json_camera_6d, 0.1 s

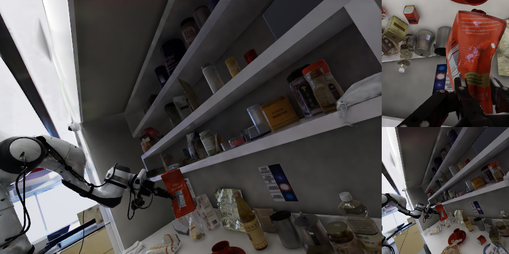R -81 343 916, 95 29 -6, -3 28 96, 28. Camera 543, -41 -90 13
{"arm": {"position": [-0.081, 0.343, 0.916], "rotation": [-0.298, 0.915, -0.272, -0.025, 0.277, 0.960], "gripper": 0.028}}

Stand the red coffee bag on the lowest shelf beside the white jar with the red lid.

{"arm": {"position": [-0.067, 0.264, 0.854], "rotation": [-0.288, 0.904, -0.315, -0.088, 0.303, 0.949], "gripper": 0.000}}
